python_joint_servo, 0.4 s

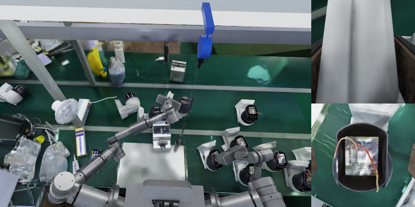R joints 93 -96 -64 -139 36 119 -14, 299 -349 240, 36 19 -91, 47 -88 0, 78. L joints 16 116 -62 -61 -1 89 -41, 637 -31 306, 66 -6 -75, -30 -93 -19, 40. Camera -103 36 1376, 55 2 -83, 4 -100 1
right.servo_j([1.626, -1.682, -1.114, -2.431, 0.634, 2.069, -0.241])
right.gripper.move(0.078)
left.servo_j([0.285, 2.026, -1.086, -1.067, -0.026, 1.549, -0.723])
left.gripper.move(0.040)

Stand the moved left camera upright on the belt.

left.servo_j([0.208, 2.145, -1.047, -0.694, 0.034, 1.367, -0.926])
left.gripper.move(0.000)
